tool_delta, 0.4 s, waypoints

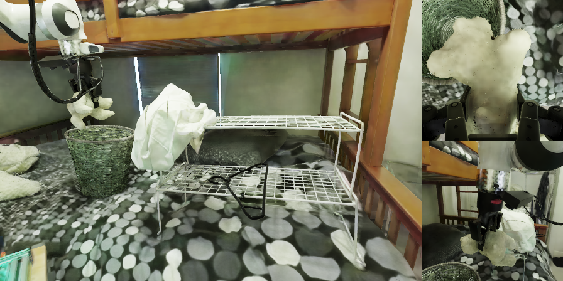R -441 118 879, 5 99 10, 89 0 -45, 50. Camera 538, -1 29 96, 100 4 0

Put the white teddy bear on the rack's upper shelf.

R394644468489503444464
